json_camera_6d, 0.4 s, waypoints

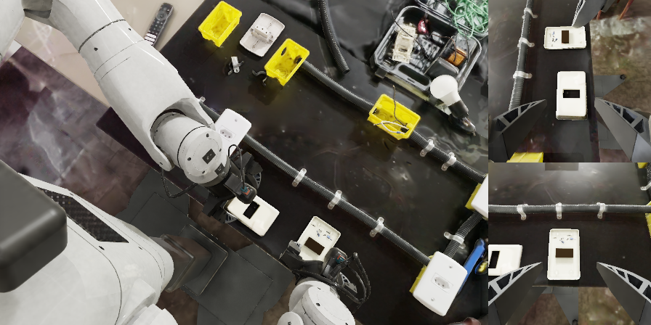R 154 214 723, 24 -12 96, 82 56 -14, 89. L 0 84 754, 37 45 81, -58 79 -18, 89. Camera 826, 0 -24 -97
{"right": {"position": [0.154, 0.214, 0.723], "rotation": [0.522, -0.821, -0.232, 0.818, 0.559, -0.137], "gripper": 0.089}, "left": {"position": [0.000, 0.084, 0.754], "rotation": [0.724, 0.411, -0.554, -0.584, 0.792, -0.177], "gripper": 0.089}}

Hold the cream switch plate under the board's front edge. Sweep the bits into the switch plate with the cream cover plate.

{"done": true}
